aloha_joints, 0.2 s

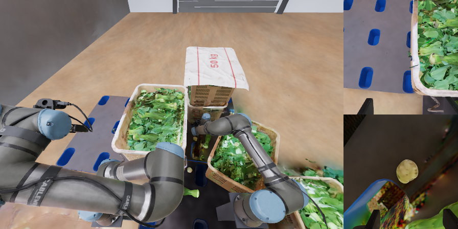R joints -72 -175 -63 -34 96 -20, 721 -266 141, -4 9 -99, 60 -80 -10, 81. L joints -4 -36 -107 -123 63 86, 263 450 961, 48 1 -88, -2 -100 -2, 88. Camera -63 6 1452, 64 3 -77, 1 -100 -3
[-0.074, -0.626, -1.869, -2.151, 1.095, 1.504, 1.00, -1.262, -3.057, -1.100, -0.596, 1.680, -0.341, 0.92]

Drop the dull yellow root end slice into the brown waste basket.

[-0.074, -0.626, -1.869, -2.151, 1.095, 1.504, 1.00, -1.257, -3.088, -1.065, -0.604, 1.678, -0.333, 0.93]
